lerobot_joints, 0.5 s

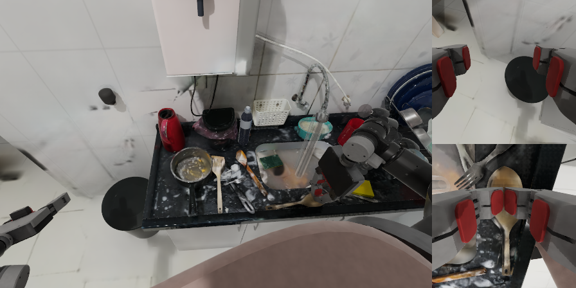R joints -107 59 -94 120 28 -97 -58, 239 -565 22, 0 -1 -100, -96 27 0, 11. L joints -89 -92 109 -91 22 47 -30, 613 425 85, 73 3 -68, 3 -100 0, 106. Torso joints 167. Base. Head -24 52. Camera 71 -30 833, 57 -25 -78, -41 -91 0
{"right_j1.pos": -106.6, "right_j2.pos": 58.7, "right_j3.pos": -94.3, "right_j4.pos": 119.6, "right_j5.pos": 28.0, "right_j6.pos": -97.5, "right_j7.pos": -57.9, "right_grip.pos": 10, "left_j1.pos": -88.7, "left_j2.pos": -91.5, "left_j3.pos": 108.5, "left_j4.pos": -91.2, "left_j5.pos": 22.3, "left_j6.pos": 46.9, "left_j7.pos": -30.3, "left_grip.pos": 100, "t1.pos": 167.4, "forward.pos": 0.0, "left.pos": 0.0, "turn_left.pos": 0.0, "pan.pos": -24.0, "tilt.pos": 51.6}

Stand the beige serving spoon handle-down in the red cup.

{"right_j1.pos": -103.6, "right_j2.pos": 59.6, "right_j3.pos": -97.0, "right_j4.pos": 118.4, "right_j5.pos": 26.9, "right_j6.pos": -98.3, "right_j7.pos": -55.5, "right_grip.pos": 10, "left_j1.pos": -88.7, "left_j2.pos": -91.5, "left_j3.pos": 108.5, "left_j4.pos": -91.2, "left_j5.pos": 22.3, "left_j6.pos": 46.9, "left_j7.pos": -30.3, "left_grip.pos": 100, "t1.pos": 167.4, "forward.pos": 0.0, "left.pos": 0.0, "turn_left.pos": 0.1, "pan.pos": -23.9, "tilt.pos": 51.5}
